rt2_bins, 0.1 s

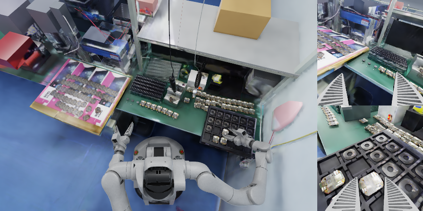R 341 -555 57, 58 38 -72, 59 -81 5, 62. L 359 260 177, 94 0 -35, 11 -95 29, 119. Camera -105 -6 1406, 46 0 -89, 0 -100 -1

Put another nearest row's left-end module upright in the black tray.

0 130 129 139 128 128 128 123 128 128 128 128 128 128 2
